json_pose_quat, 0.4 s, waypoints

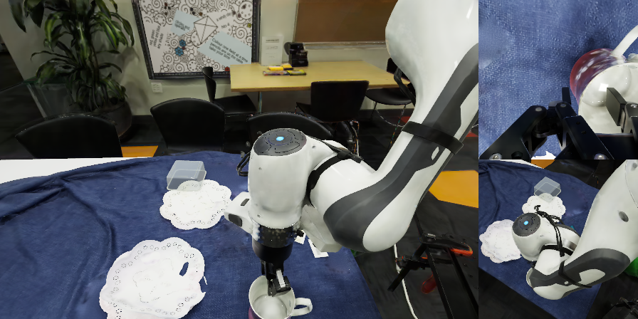R 536 76 88, -3 1 -100, -51 86 2, 43. Camera 507 347 588, 27 -78 -57, -95 -32 -1
{"arm": {"position": [0.536, 0.076, 0.088], "rotation": [0.012, 0.267, -0.964, -0.009], "gripper": 0.043}}

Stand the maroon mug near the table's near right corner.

{"arm": {"position": [0.542, 0.074, 0.072], "rotation": [-0.003, 0.263, -0.965, 0.001]}}
